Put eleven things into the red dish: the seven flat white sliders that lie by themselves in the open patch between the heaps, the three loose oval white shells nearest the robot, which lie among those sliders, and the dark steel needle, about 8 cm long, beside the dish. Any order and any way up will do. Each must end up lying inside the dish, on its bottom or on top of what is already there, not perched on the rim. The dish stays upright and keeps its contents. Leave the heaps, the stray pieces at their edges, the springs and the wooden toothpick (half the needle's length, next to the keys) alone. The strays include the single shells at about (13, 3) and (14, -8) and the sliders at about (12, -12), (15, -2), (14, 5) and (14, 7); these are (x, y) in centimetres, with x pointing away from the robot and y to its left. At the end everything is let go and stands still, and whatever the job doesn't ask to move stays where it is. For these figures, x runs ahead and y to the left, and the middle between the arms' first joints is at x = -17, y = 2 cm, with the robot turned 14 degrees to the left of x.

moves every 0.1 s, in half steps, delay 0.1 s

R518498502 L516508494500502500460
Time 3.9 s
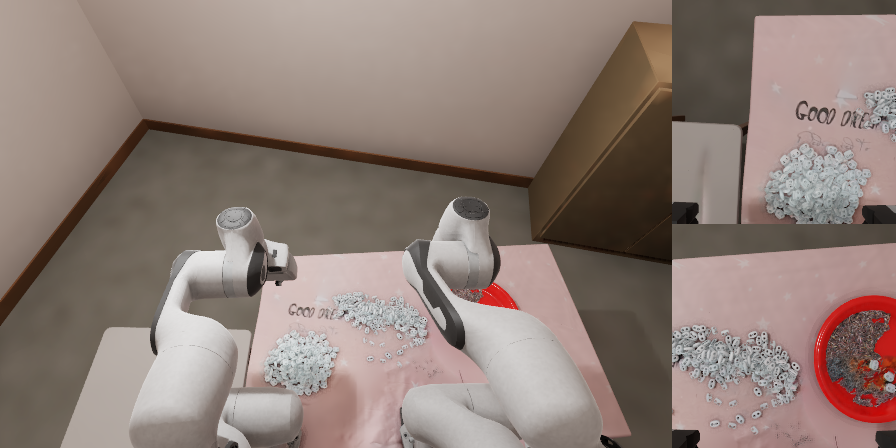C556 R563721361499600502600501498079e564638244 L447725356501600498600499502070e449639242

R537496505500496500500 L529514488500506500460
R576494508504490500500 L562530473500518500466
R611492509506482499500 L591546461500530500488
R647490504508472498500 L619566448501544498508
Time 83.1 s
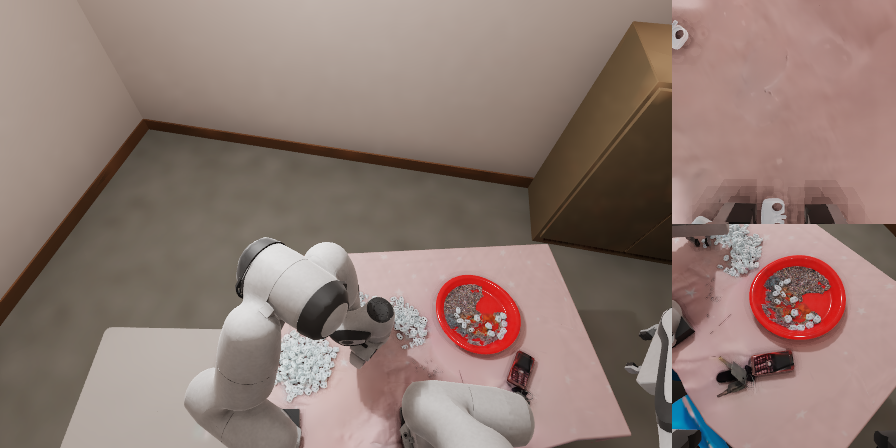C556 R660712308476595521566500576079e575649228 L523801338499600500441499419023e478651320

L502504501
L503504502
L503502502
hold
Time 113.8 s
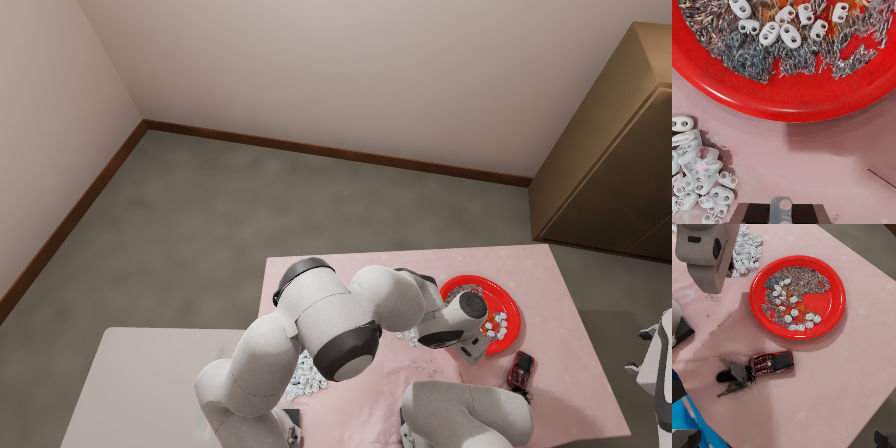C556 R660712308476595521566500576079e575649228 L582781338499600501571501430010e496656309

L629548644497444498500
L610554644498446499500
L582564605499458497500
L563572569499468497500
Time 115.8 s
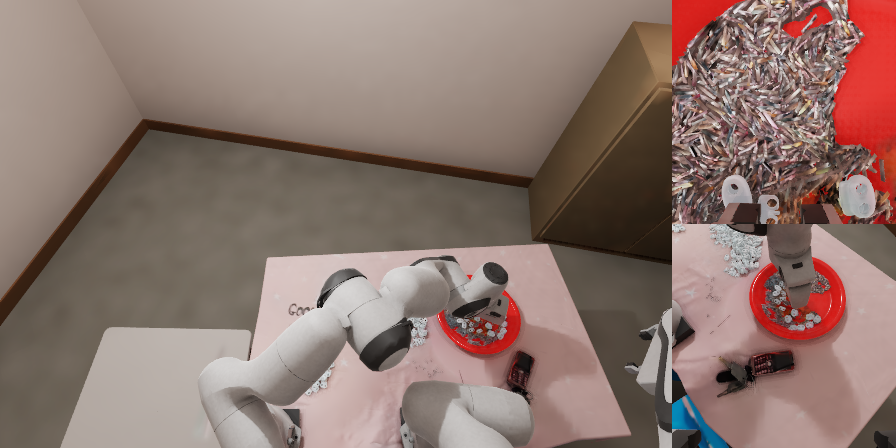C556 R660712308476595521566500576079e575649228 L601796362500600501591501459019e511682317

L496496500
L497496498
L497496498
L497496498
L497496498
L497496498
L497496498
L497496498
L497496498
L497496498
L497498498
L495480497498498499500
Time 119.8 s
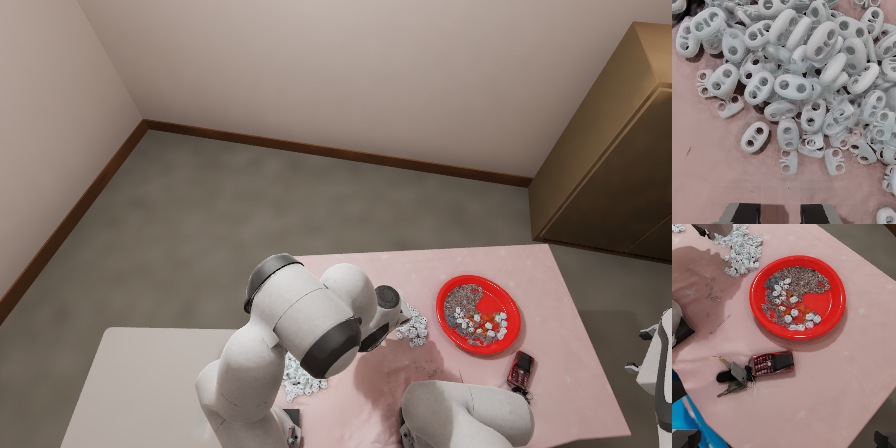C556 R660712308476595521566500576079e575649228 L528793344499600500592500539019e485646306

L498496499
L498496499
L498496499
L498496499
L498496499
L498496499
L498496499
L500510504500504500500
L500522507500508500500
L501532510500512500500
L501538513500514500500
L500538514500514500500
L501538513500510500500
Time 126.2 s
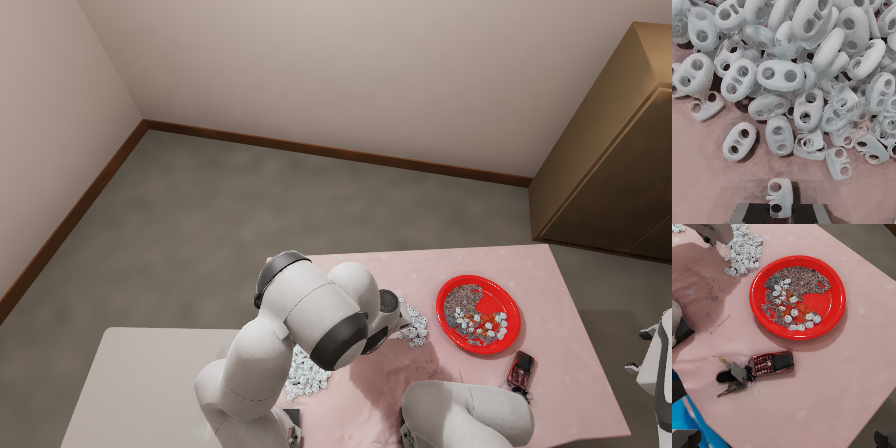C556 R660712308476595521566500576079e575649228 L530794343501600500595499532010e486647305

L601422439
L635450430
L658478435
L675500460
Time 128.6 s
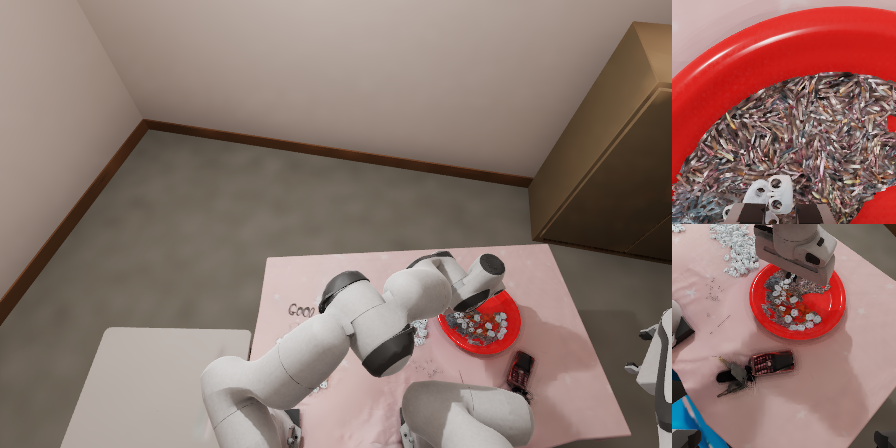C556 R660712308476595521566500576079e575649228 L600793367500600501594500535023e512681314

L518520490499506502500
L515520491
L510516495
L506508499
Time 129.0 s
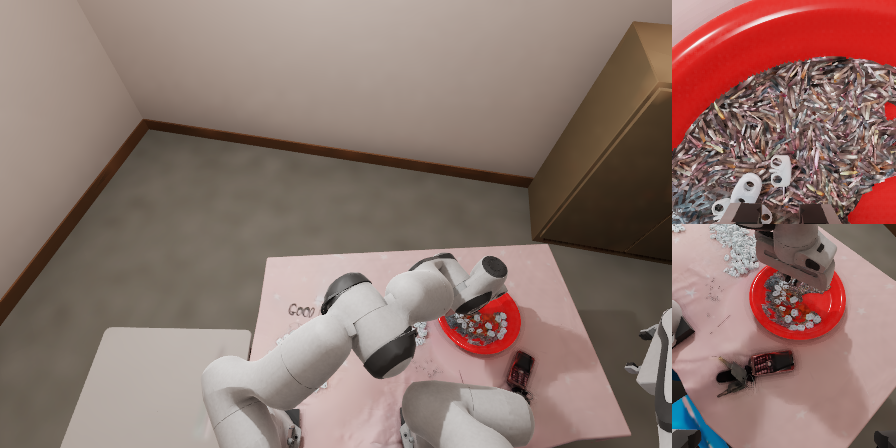C556 R660712308476595521566500576079e575649228 L602796365500600500595500533018e513683314

hold
L498494503
L496492502
L497494498
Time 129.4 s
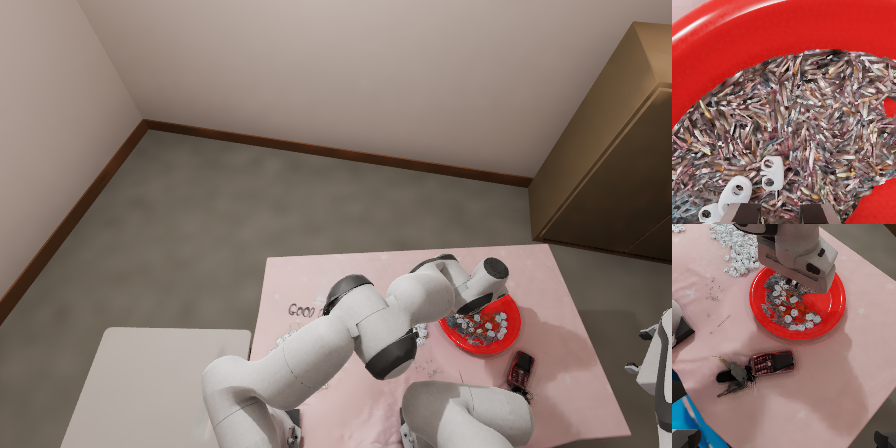C556 R660712308476595521566500576079e575649228 L602796366499600501595500532018e514685314

L498496496
L496496495
L496496495
L496496495
L496496495
L496496495
L496496495
L496498495
L496498495
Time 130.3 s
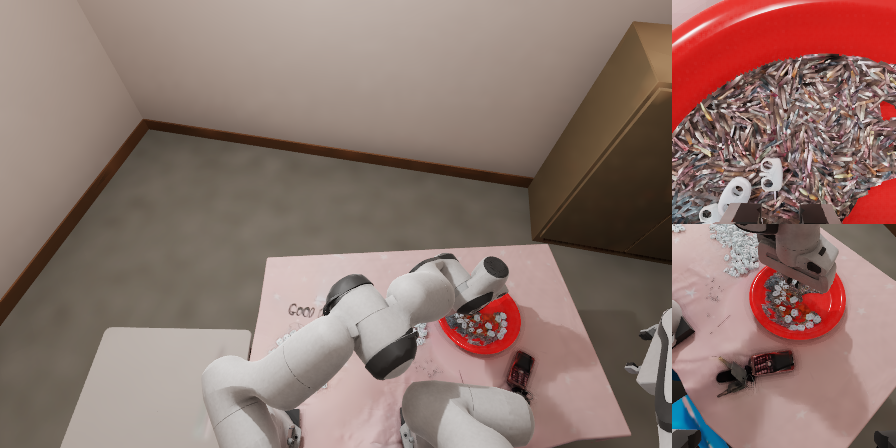C556 R660712308476595521566500576079e575649228 L602796366499600501595500533018e514684314

L498500496
hold
hold
hold
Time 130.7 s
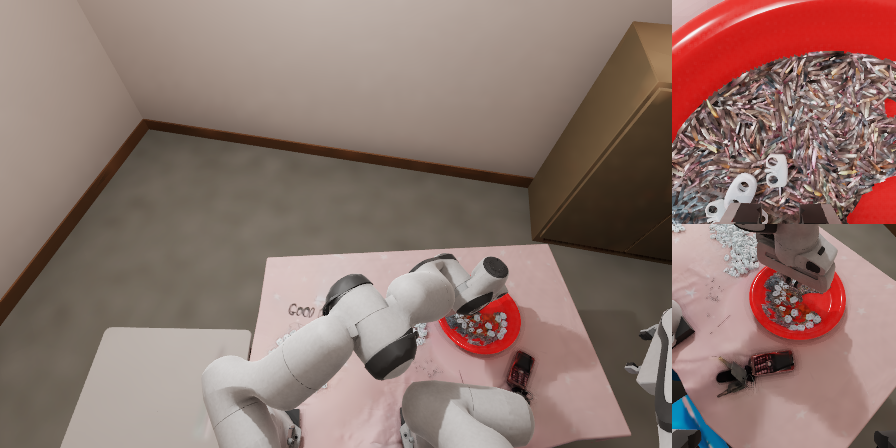C556 R660712308476595521566500576079e575649228 L602796366499600500595501533018e514683314

L500482500
L500464500498502499500
L494446468495504497500
L487436435492506497500
L476448385486508496496
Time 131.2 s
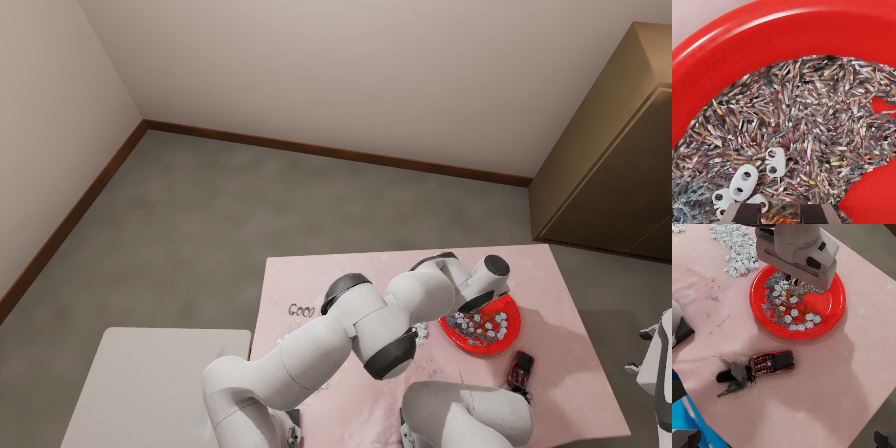C556 R660712308476595521566500576079e575649228 L602790364501600499595500531018e512679312

L468464349483512496500
L461482330482514495500
L459494327483514494500
L457498330484512492500
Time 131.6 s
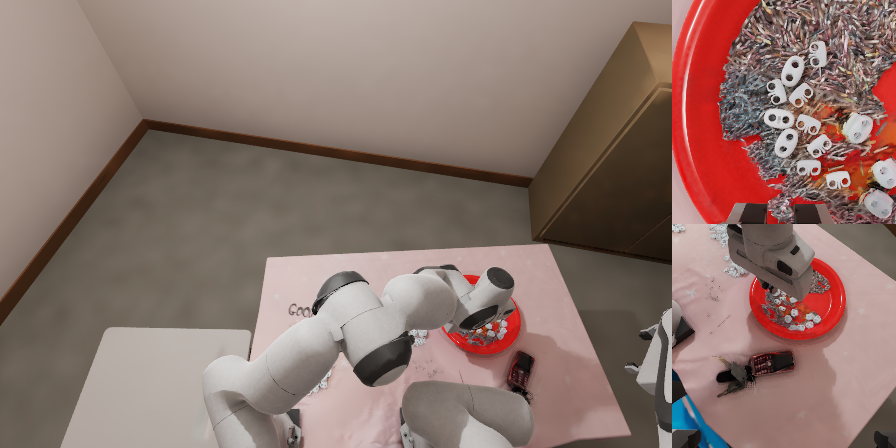C556 R660712308476595521566500576079e575649228 L598786337501599488597502524013e508667307

L458498335484512492500
L463498350485512493500
L469500366487512494500
L479508406490508494500
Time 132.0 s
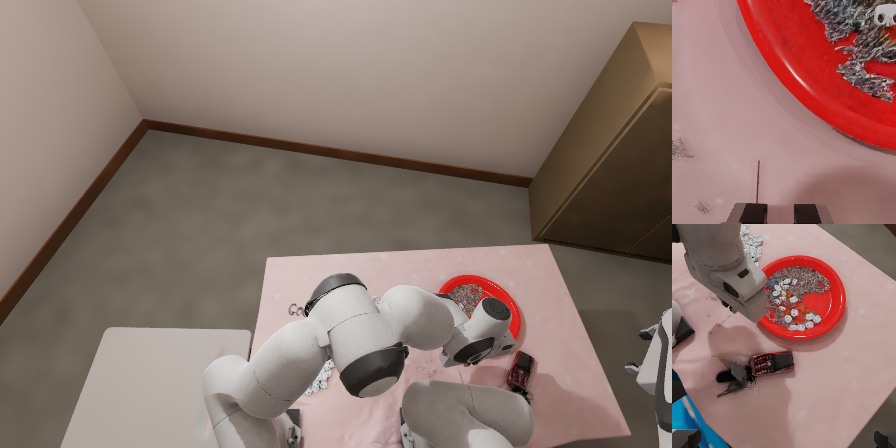C556 R660712308476595521566500576079e575649228 L592787313502598479598502518013e505661302

L491518440493506493500
L500516474496504495500
L508510495
L514504504
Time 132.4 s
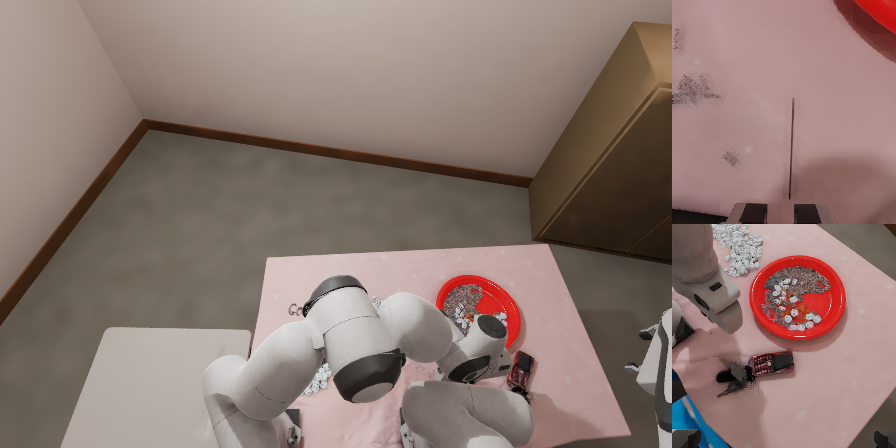C556 R660712308476595521566500576079e575649228 L589789307501597477599503515013e504660301

L517502506
L517502506
L517502506
L516502505
L515504503
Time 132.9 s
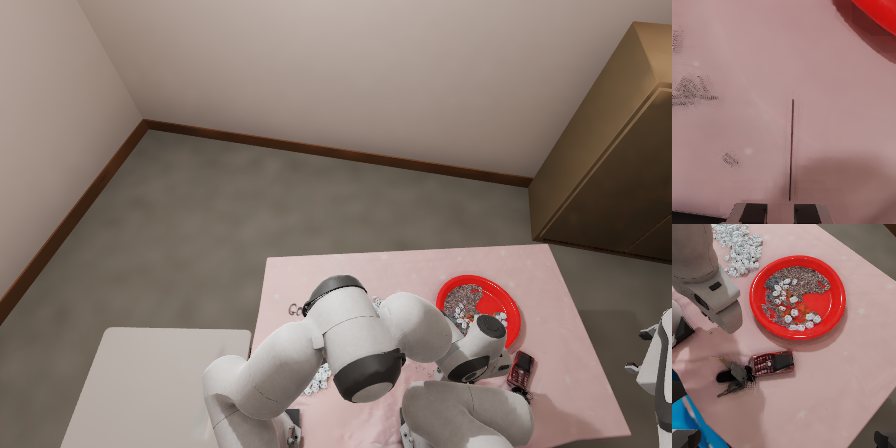C556 R660712308476595521566500576079e575649228 L590789307502597477599501515013e504660301

L512504500
L510506499
L507506500
L506506499
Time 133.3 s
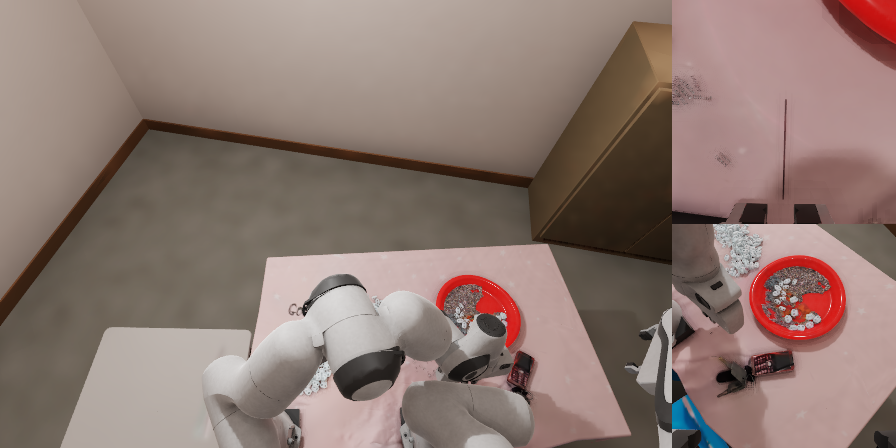C556 R660712308476595521566500576079e575649228 L591789307503597476599500516013e504660302

L503504499
hold
hold
hold
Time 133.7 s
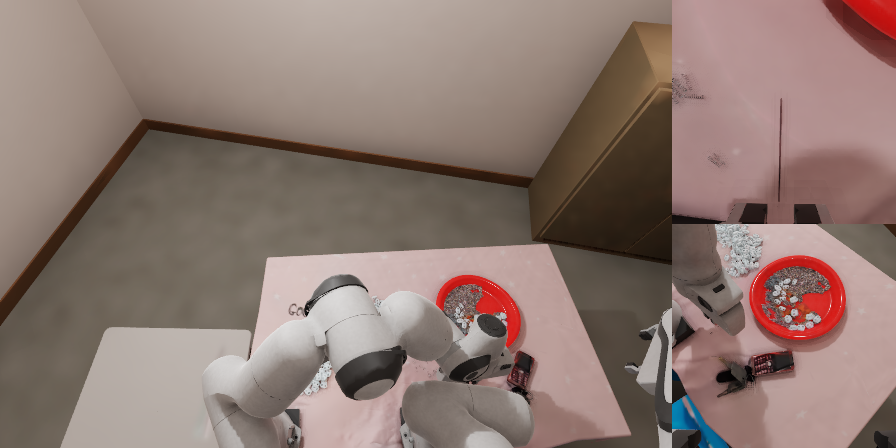C556 R660712308476595521566500576079e575649228 L591790307503597476599501516013e505661302

hold
L497516498
L496532495500504500500
L495544492
L495548492500504500500
L498544492502504501500
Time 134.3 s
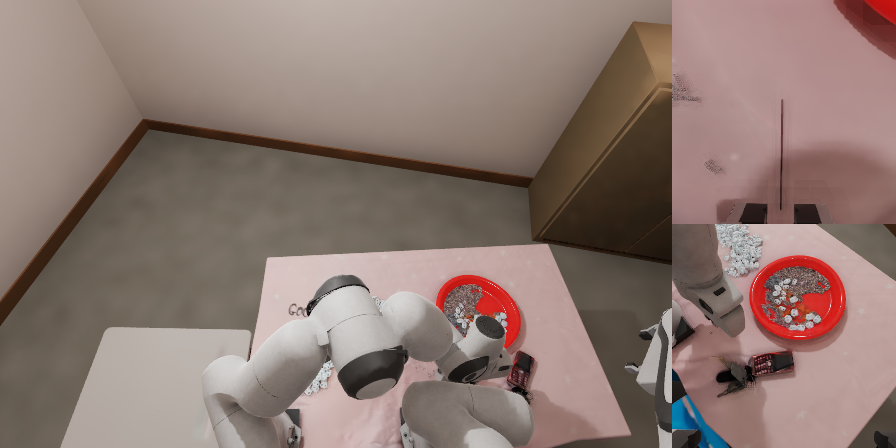C556 R660712308476595521566500576079e575649228 L591794307503597476599500514013e506663303

L499530494
L502522497
L504518498
L503514499
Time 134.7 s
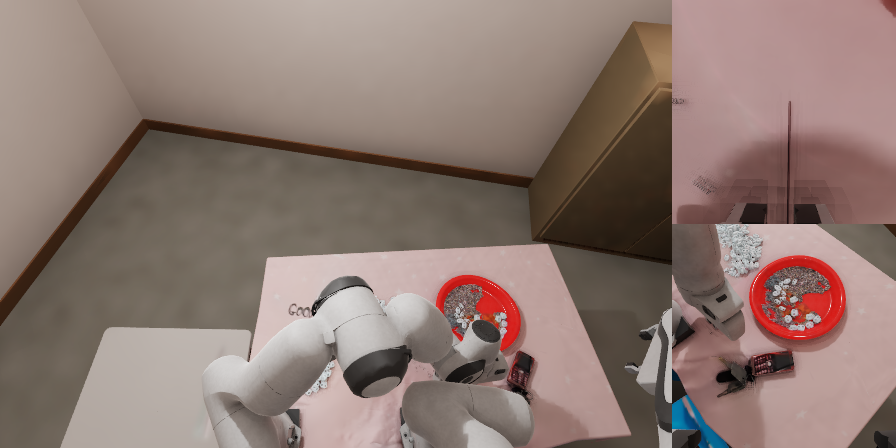C556 R660712308476595521566500576079e575649228 L590798306503597475599501514013e508666304

L503514499
L503514499
L503512499
L503512499
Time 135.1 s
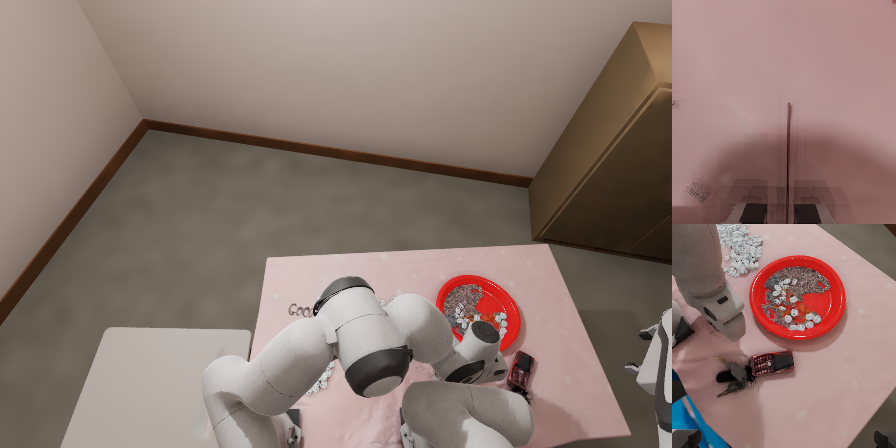C556 R660712308476595521566500576079e575649228 L590800306503597475599501514013e509667304

L503510499
L502510501
L502510501
L502510501
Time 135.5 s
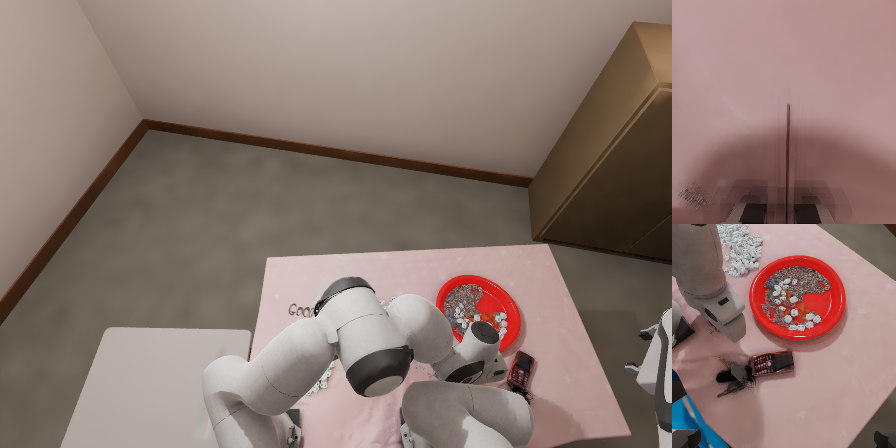C556 R660712308476595521566500576079e575649228 L590800306503597475599500514013e509667304

L502508501
L502506501
L502506501
L502504501
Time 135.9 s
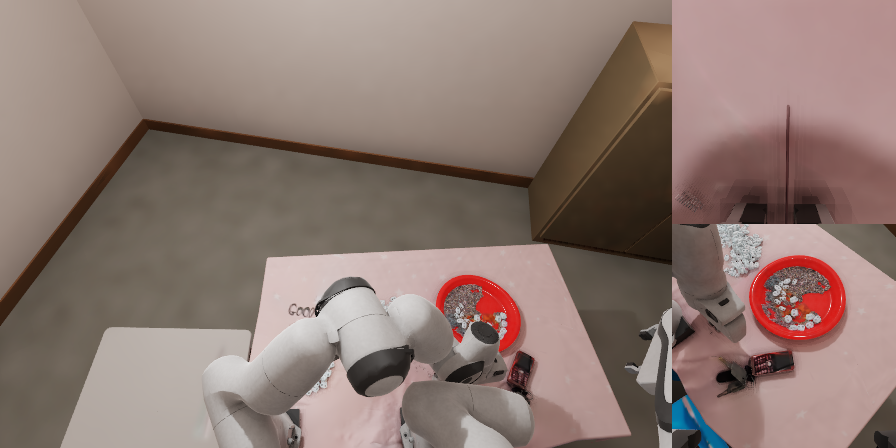C556 R660712308476595521566500576079e575649228 L591801306503597475599500514013e510668304

L502504501
L501504503
L500504504
L498502503
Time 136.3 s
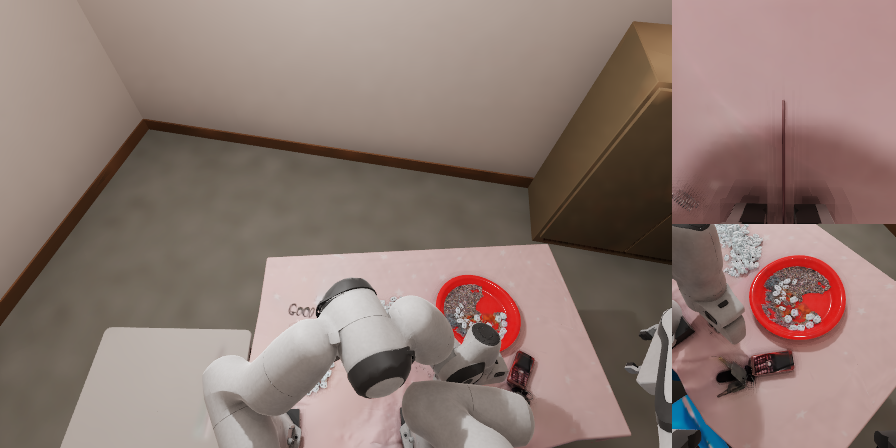C556 R660712308476595521566500576079e575649228 L591801306503597476599500512013e510668304

hold
hold
hold
hold
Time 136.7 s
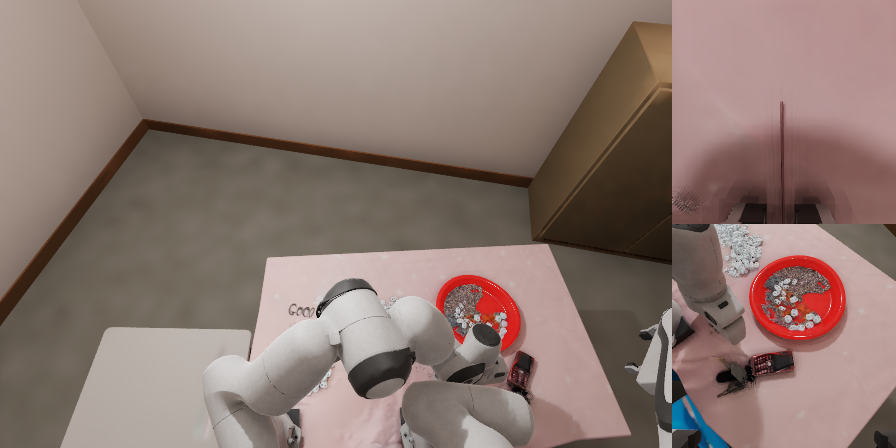C556 R660712308476595521566500576079e575649228 L591801306503597476599500512013e510668304

hold
L498500503500498500495
L497500501500498500495
L497500501500498500495
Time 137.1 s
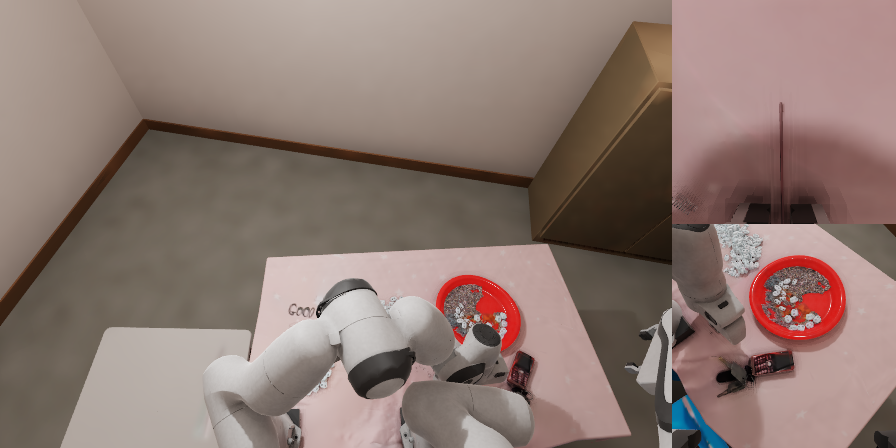C556 R660712308476595521566500576079e575649228 L591801306503597477599500513004e510668304

hold
L498500496
L498500496
L498500496
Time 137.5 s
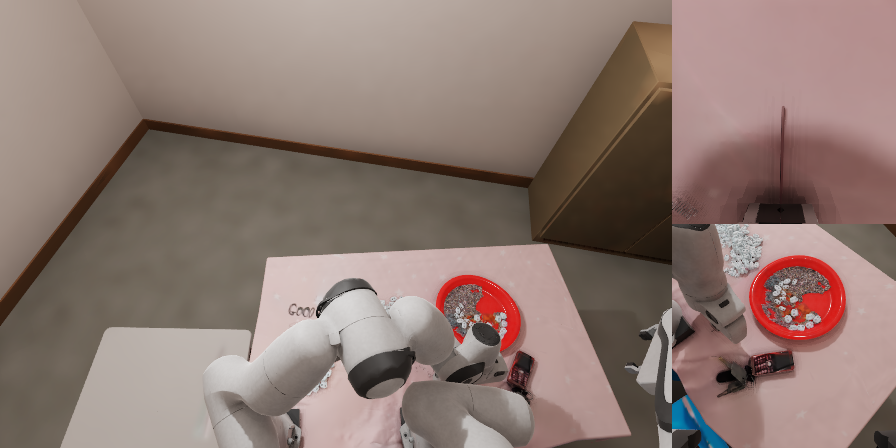C556 R660712308476595521566500576079e575649228 L591801306503597477599500513000e510668304

L498500496
L498500496
L498500496
L498500496
L498500496
L498500496
L498500496
L498500496
L498494496
L497488498
L498470499
L500452500
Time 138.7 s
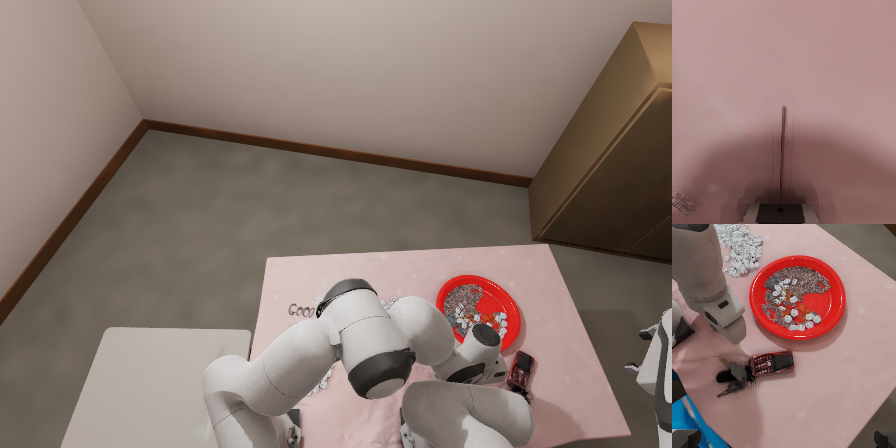C556 R660712308476595521566500576079e575649228 L591801306503597477599500513000e510667303

L508428503
L514408504
L518408505
L523416508
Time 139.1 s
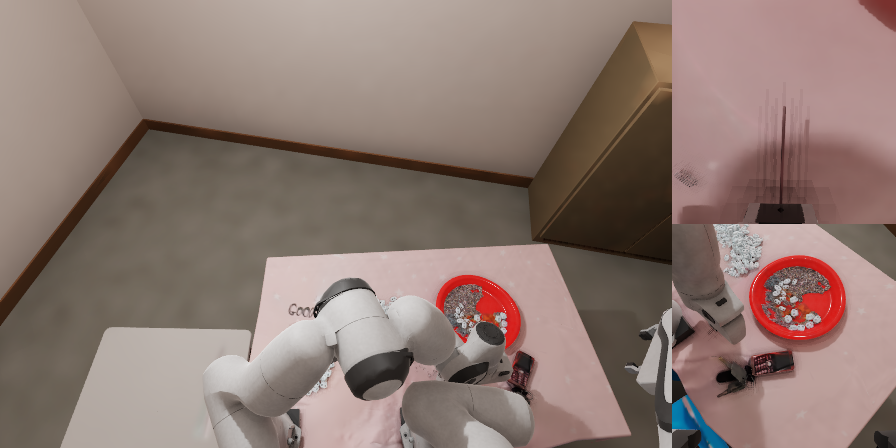C556 R660712308476595521566500576079e575649228 L594793306504597477599499513000e508664302

L517440506
L511464505
L507480504
L503486502
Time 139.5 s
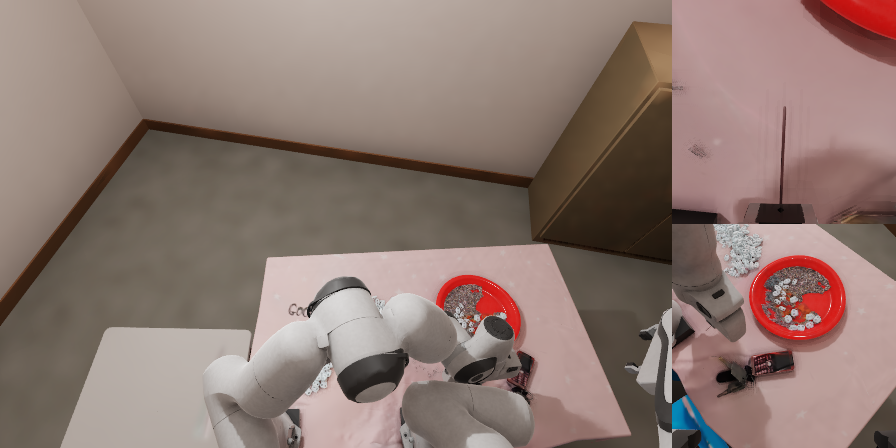C556 R660712308476595521566500576079e575649228 L595788306504597477599499514000e506662301

L505486503
L505486503
L505486503
L505488503
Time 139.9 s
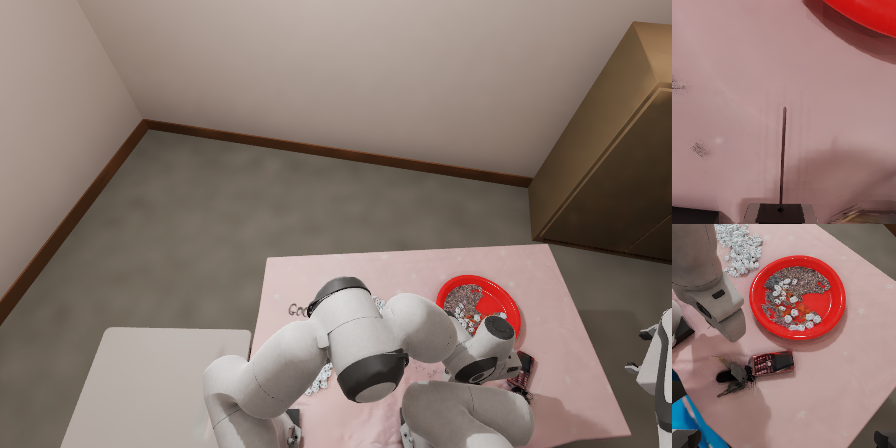C556 R660712308476595521566500576079e575649228 L595788306503597476599500513000e506662301

L502490504
L499494502
L497496501
L497498501
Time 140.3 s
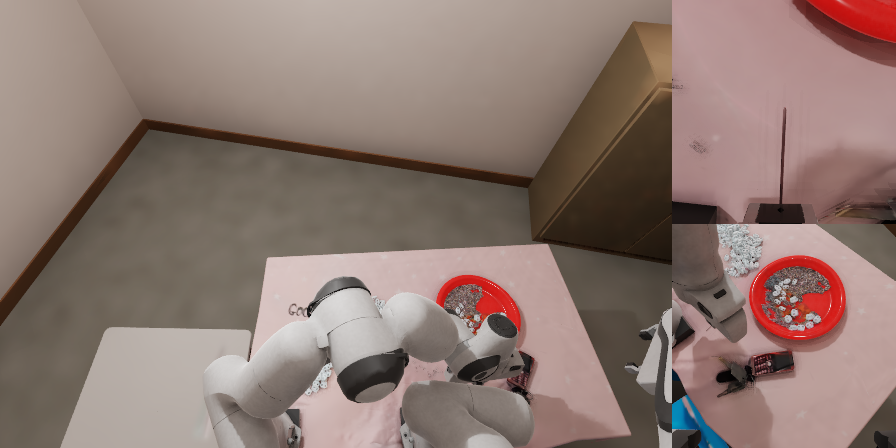C556 R660712308476595521566500576079e575649228 L596787306503597476599500513000e506661301

hold
L497500501
L497500501
L497500501
L497500501
L497500501
L497500501
L497500501
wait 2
L498490503
L499482509
L504476531
L509476553
